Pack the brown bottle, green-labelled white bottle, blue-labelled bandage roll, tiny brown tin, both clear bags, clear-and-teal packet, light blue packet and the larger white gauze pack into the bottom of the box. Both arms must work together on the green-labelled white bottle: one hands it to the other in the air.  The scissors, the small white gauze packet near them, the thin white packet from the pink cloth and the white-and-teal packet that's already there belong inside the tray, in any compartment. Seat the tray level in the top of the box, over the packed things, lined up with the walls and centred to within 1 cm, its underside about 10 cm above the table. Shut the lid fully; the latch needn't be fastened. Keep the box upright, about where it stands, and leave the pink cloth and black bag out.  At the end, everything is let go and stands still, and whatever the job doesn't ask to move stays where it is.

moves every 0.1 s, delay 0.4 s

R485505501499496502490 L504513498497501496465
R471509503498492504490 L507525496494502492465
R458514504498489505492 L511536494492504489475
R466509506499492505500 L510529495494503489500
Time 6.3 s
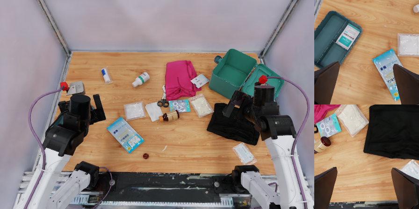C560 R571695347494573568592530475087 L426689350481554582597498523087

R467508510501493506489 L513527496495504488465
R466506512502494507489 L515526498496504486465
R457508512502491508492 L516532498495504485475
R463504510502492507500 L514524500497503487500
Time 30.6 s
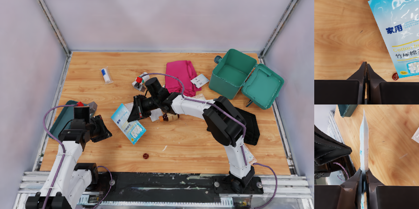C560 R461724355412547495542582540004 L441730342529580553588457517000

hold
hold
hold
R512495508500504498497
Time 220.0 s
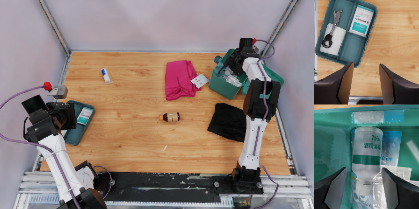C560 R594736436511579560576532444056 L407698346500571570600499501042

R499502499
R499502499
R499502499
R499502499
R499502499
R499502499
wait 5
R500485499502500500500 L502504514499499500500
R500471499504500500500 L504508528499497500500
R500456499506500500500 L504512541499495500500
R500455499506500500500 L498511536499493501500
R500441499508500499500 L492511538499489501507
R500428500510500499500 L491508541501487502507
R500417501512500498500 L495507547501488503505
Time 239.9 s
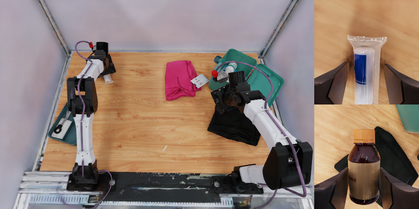C560 R567716369485583553590489541045 L421746440478581555592499538057

R527462559519522498490 L500498497498501500460
R530461561520523498490 L499498497499501500473
R532460562520525498490 L500498497499501500473
R530459560520523498490 L500498497499501500473
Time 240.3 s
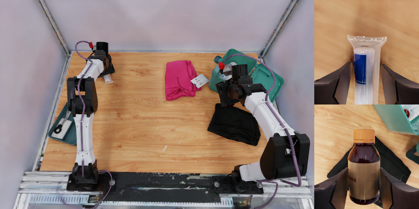C560 R573714377495583556596488526045 L421746440478581555592499538037

R532458561520524497490 L500498497
R533458560520525497490 L499498497
R531459556520524496490 L499498497
R533460554519525496490 L500498497
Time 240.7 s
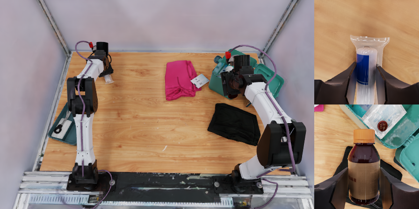C560 R579711388507581559599486509045 L421746440478581555592499538028

R535461552518526496490 L501498497
R534461549517524497490 L501498497
R536461549517526497490 L501498497
R537463546516527496490 L501498497
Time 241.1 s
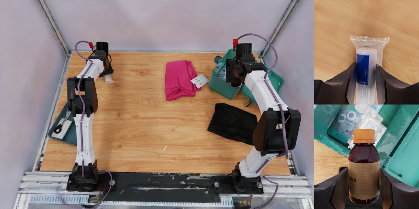C560 R586707400518576562598484491045 L421746440478581555592499538028

R534464542516525496490 L501498498
R534472540513525496490 L501498498
R532480534510524496490 L500498498
R529481530509522496490 L501498499
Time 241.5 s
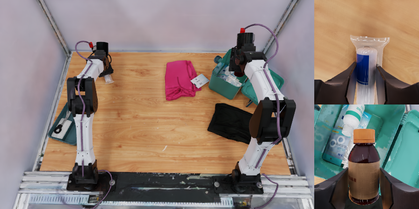C560 R592702412530572562595484473045 L421746440478581555592499538028

R524490520506518496490 L501498499
R520495511504515496490 L501498499
R518494508504513496490
R517491510505511496490
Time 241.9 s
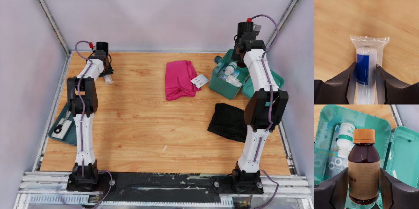C560 R599700424542570558588485455045 L421746439478581554592500538028

R517489511506510495490
R516488512507510495490
R516487512507510495490
R516487513507509495490 L500498501
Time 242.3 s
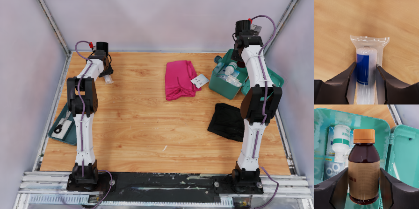C560 R600705424545574551585482451045 L421746439478581554592500538028

R516487513507509495490 L501498502
R516486511508508494490 L501498502
R515483510509508494490 L501498502
R515481510509507494490 L501498502
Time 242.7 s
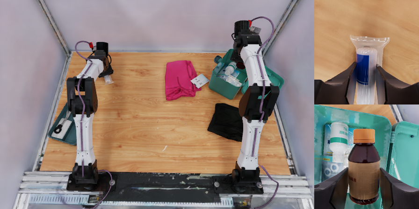C560 R600708424546576547584481449045 L421746439478582554592500538028

R515481510510507494490 L501498502
R514480511510507494490 L501498502
R515480512510507494490 L501498502
R515480512510507494490 L500498502
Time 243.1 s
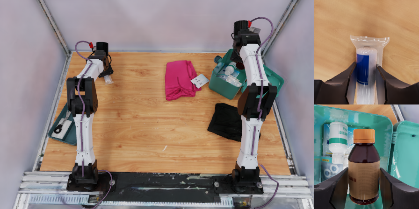C560 R601709425546577544583480448045 L421746438478582554592500538028

R515480512510507494490 L501498502
R515480513511507493490 L501498502
R515480513511507493490 L501498502
R515480513511507493490 L500498502
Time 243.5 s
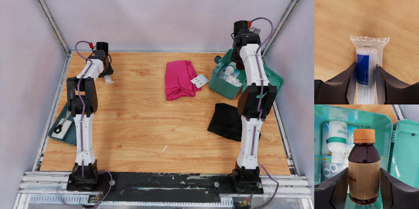C560 R600710424546577544583480448045 L421746438478582554592500538028

R514480513511506494490 L500498502
R514480513511506494490 L501498502
R514480513511506494490 L501498502
R514480513511506494490 L501498502
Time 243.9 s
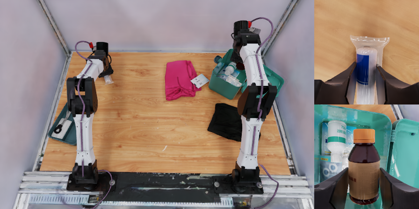C560 R601709424546577543583480448045 L421746438478582554593500538028

R514480513511506494490 L501498502
R514480513511506494490 L501498502
R513481513511506494490 L501498502
R511482512510505495490 L500498502
R507485510508504497490 L500498502
R504487508506502498490 L500498502
R503488507506502498490 L500498502
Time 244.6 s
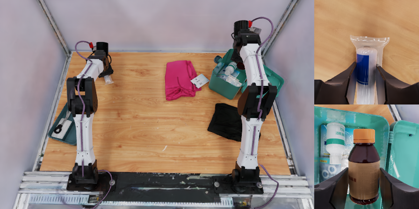C560 R602708425549575544581479446045 L421746438478582554593500538028

R503489507505501498490 L500498502
R503489507505501498490 L500498502
R503489507505501499490 L500498502
R503489507505501499490 L500498502
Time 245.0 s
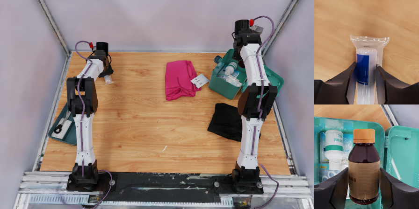C560 R603707426551573545580479444045 L421746438478582553593500538028

R502489507505501498490 L500498502
R502490507505501499490 L500498502
R502490507505501499490 L500498502
R502490507505501499490 L500498502
R502490507505501499490 L500498502
R502490507505501499490 L500498502
R502490506505501499490 L500498502
R502492506504501499490 L500498502
R501495504 L499498502
R501496502 L499498502
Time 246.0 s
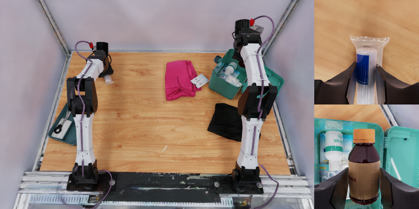C560 R604707426552573545580479443045 L422746438479582553593500538028

L499499502
R500503500 L500498502
R500503500 L499499502
R500512500497501500490 L499498502
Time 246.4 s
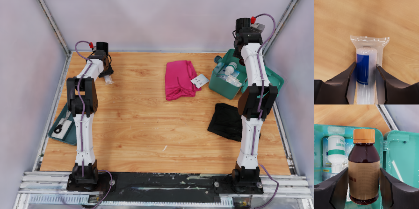C560 R604704427552571548579481442045 L422746438479582553593500537028

R500521500495501500490 L499498502
R500533500493501501490 L499498502
R500544498490501501490 L499498502
R500552497489501501490 L499498502
R500557497488501501490 L500499502
R500548496490500501490 L500499502
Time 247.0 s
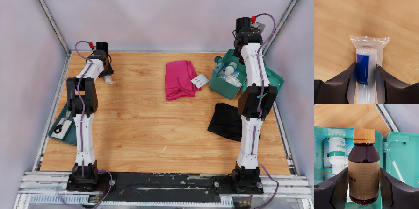C560 R604705428553571547579481441045 L422746438479582553593500537028

R500546497492500501490 L500499502
R499542496493500501490 L499499502
R499537497495500501490 L499499502
R499535498495500501490 L499498502
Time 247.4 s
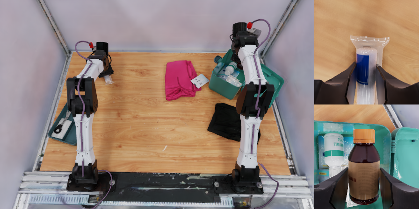C560 R604715428553574542578477442045 L422746438479582553593500537028

R499535498495500501490 L500498502
R499533497495500501490 L500499502
R499531495495499501490 L500499502
R499528494495499501490 L499499502
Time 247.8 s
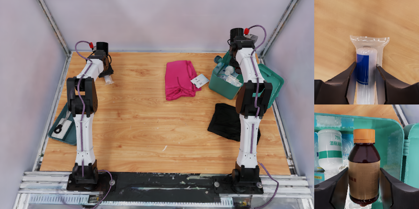C560 R604724428552576539578475443045 L422746438479582553593500537028

R499526494495499501490 L499498502
R499523496496499501490 L499498502
R498524496496499501490 L500499502
R498525494495499501490 L500499502
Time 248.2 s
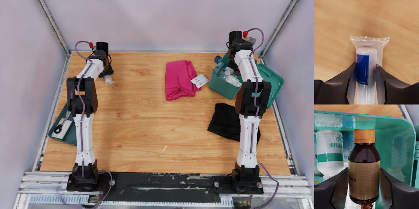C560 R604728428552576538578475443045 L422746438479582553593500537028

R498524493494499501490 L500499502
R498521493494499501490 L500499502
R498520493495499501490 L500499502
R498519493495499501490 L499499502
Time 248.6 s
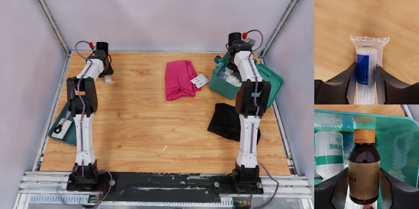C560 R605730429553576539578475442045 L422746438479582553593500537028

R498518493495499501514 L499499502
R498517493495499501510 L499499502
R498517493495499501509
R498517492494499501500
